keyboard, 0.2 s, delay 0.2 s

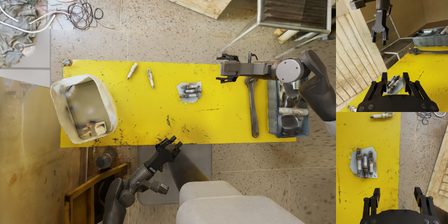R 287 704 148, -45 87 19, -5 -23 97, 64. L 124 706 -121, 70 -5 71, 68 34 -65, 29. Camera 905, 13 99 -2, 99 -13 0

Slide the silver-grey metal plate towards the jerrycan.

R> a8 f8 s1 q4 l2 x1 L> a6 f15 s12 i3 e1 j2 x1
